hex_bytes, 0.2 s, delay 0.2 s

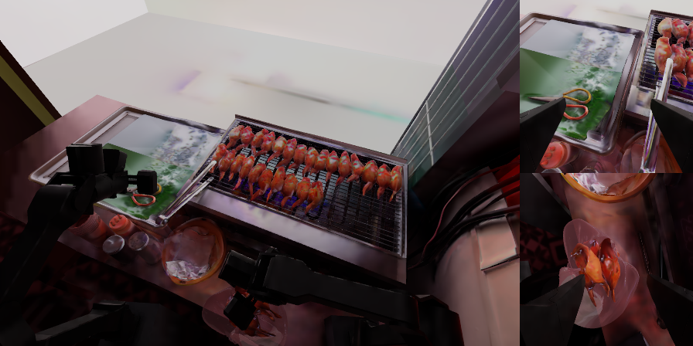R -18 666 151, -24 95 19, 59 -1 81, 61. L -360 530 418, 5 64 76, 100 1 -7, 86. Camera 914, 0 78 63, 100 0 0

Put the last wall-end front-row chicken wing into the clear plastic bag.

done
